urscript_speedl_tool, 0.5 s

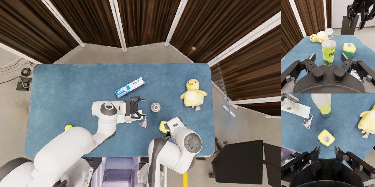R 203 851 -120, 1 100 -1, 89 -1 45, 48. L 39 906 23, 92 39 3, 2 4 -100, 85. Camera 1048, 1 99 13, 100 -1 0

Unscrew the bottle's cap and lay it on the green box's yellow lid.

speedl(in_tool([0.000, 0.001, -0.001, 0.00, 0.01, -0.01]), a=5) # right
rq_move(112) # right
speedl(in_tool([0.000, 0.000, 0.000, 0.00, 0.00, 0.00]), a=5) # left
rq_move(0) # left
